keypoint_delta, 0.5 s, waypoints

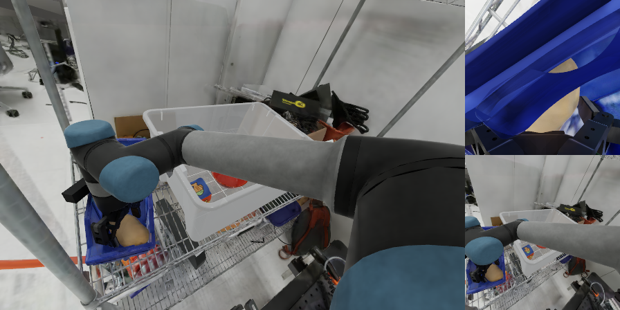R -154 534 252, 20 97 -14, 20 10 97, 85. Camera 571, 17 62 77, 96 -26 0

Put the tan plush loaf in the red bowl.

R502505501510503540493496458
